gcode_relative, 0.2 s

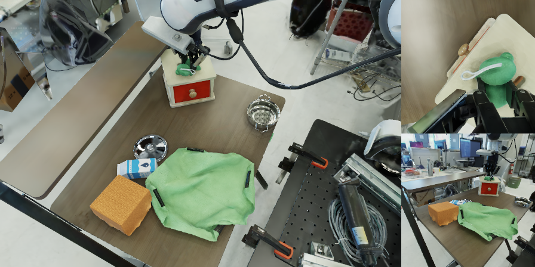R 729 -148 130, 0 0 -100, 100 -8 0, 28. Camera 359 363 730, 30 -46 -84, -84 -54 0

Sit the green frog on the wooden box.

G91 G1 X-0.1 Y-0.3 Z0.6 A0.0 B0.0 C0.0 S64.1
